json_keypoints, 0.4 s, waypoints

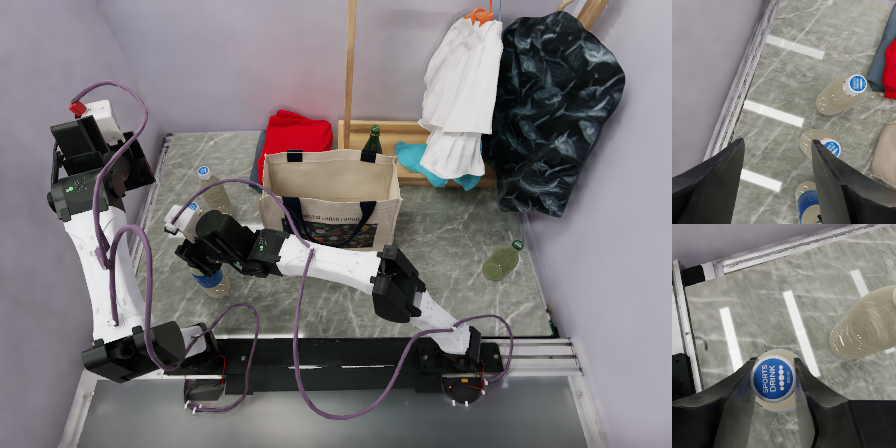R 191 318 191, 25 86 -45, 96 -29 -1, 31. L 303 419 352, 77 28 -58, 34 -94 0, 56. Camera -176 10 961, 51 -1 -86, -1 -100 1
{"right": {"points": [160.8, 215.3, 244.8, 166.0, 325.8, 191.5, 215.3, 311.1, 190.8]}, "left": {"points": [210.9, 385.3, 420.6, 316.0, 383.1, 351.6, 290.3, 454.1, 351.5]}}

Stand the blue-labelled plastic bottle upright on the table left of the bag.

{"right": {"points": [161.3, 213.2, 244.4, 183.2, 317.5, 188.3, 202.3, 311.5, 188.4]}, "left": {"points": [210.9, 385.2, 420.7, 316.1, 382.8, 351.5, 290.2, 454.2, 351.4]}}
